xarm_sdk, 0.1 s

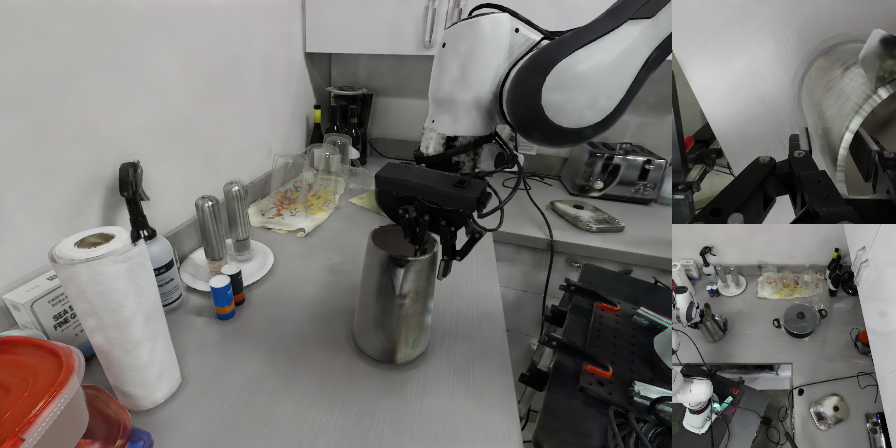R 390 226 195, -3 7 -100, 100 -2 -4, 34. Camera 238 655 501, 56 -68 -47, -77 -64 2
arm.set_servo_cartesian([389.9, 226.3, 195.4, -177.9, -3.9, 88.5])
arm.set_gripper_position(333)

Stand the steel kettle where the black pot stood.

arm.set_servo_cartesian([388.0, 226.9, 199.7, -177.9, -4.1, 88.4])
